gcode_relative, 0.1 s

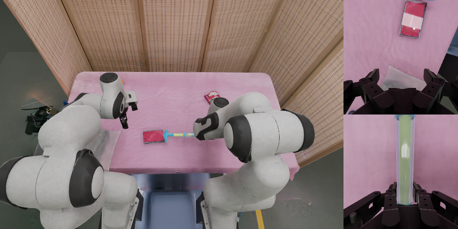R 369 -208 59, -1 0 -100, -100 -5 1, 26. L 362 253 199, -2 -1 -100, -94 -33 2, 85. Camera -147 2 1131, 51 1 -86, 4 -100 2

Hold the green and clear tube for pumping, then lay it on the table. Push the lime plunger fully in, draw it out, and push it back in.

T1 G91 G1 X-5.5 Y-3.6 Z-0.3 A0.0 B0.0 C0.0 S0.2
T2 G91 G1 X-2.2 Y8.2 Z1.7 A-0.1 B-0.3 C0.7 S84.9
